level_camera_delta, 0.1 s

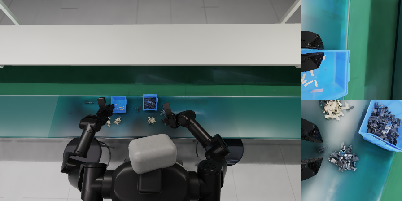R 93 1274 410, -13 93 35, 93 -1 36, 33. L -345 1242 524, 5 71 71, 100 -7 0, 5. Camera 1297, -2 91 41, 100 2 0

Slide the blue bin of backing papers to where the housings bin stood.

R497508502500500500496 L502505500500500500495
